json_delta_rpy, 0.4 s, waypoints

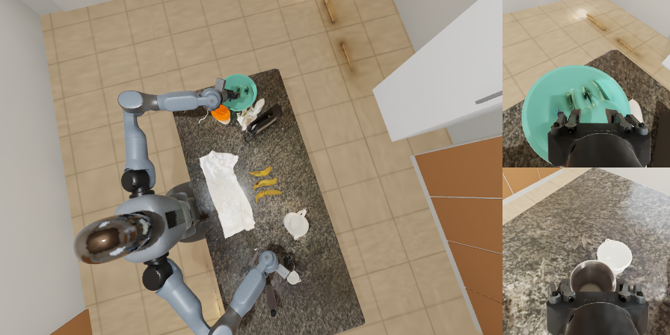R 566 -475 93, 37 -47 -80, -78 -62 1, 69. L 562 628 171, 49 39 -78, 74 -66 14, 44. Camera 476 8 1329, 3 12 -99, 96 -29 0

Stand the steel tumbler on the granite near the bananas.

{"right": {"position": {"x": -1.6, "y": 152.9, "z": 26.0}, "rotation": {"roll": -0.9, "pitch": 3.8, "yaw": 22.7}, "grip": 0.28}, "left": {"position": {"x": 0.0, "y": -0.1, "z": -0.1}, "rotation": {"roll": 0.0, "pitch": -0.1, "yaw": -0.1}, "grip": 0.44}}
